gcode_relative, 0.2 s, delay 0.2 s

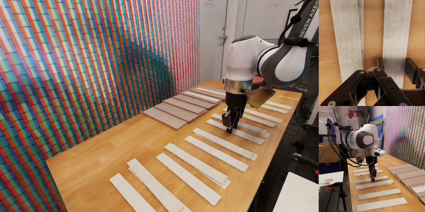R 422 120 12, 1 -2 -100, 1 100 -2, 33. Camera 187 673 396, 71 -56 -43, -65 -76 -9

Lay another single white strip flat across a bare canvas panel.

G91 G1 X1.6 Y-0.1 Z41.0 A0.0 B-0.1 C-0.2 S0.1
